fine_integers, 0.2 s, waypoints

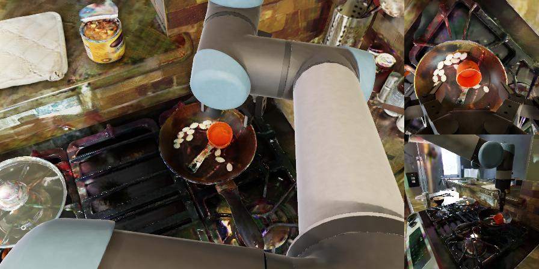R 583 -218 167, 1 0 -100, -74 -68 -1, 79. Camera 156 8 810, 52 -21 -83, -38 -92 0
58342,-21812,16739,-28713,12644,-95,7900

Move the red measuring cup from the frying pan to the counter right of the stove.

58402,-21534,15162,-28775,12656,10,7900
